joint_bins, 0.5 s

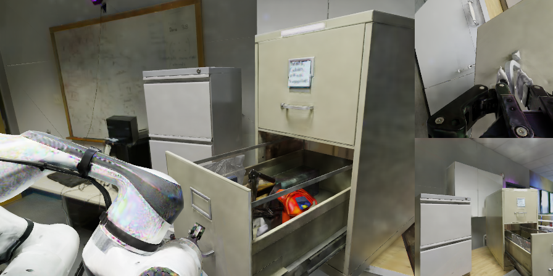R joints -49 -39 -29 -163 45 106 0, 260 -192 229, 76 45 -46, 60 -25 76, 12. Camera -176 -545 642, 81 53 -24, 53 -84 -5

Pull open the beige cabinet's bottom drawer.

130 129 128 129 130 130 127 96
